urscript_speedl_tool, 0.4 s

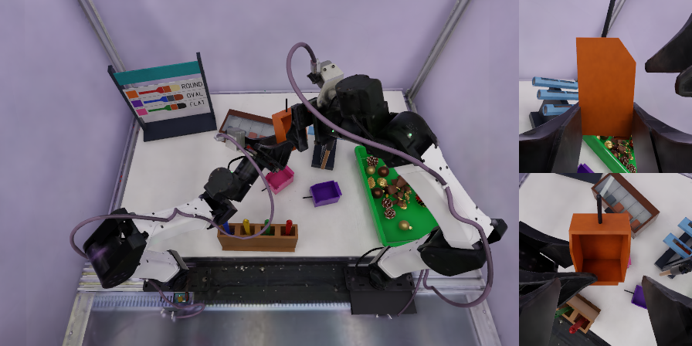R 91 562 432, -53 51 67, 83 14 55, 86. L 46 624 442, 57 -36 74, 54 -51 -67, 45. Camera 973, -2 88 48, 100 3 0

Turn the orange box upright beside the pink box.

speedl(in_tool([0.010, -0.002, 0.070, -0.09, 0.08, -0.01]), a=5) # right
rq_move(0) # right
speedl(in_tool([-0.002, 0.001, 0.001, 0.00, -0.01, 0.00]), a=5) # left
rq_move(255) # left
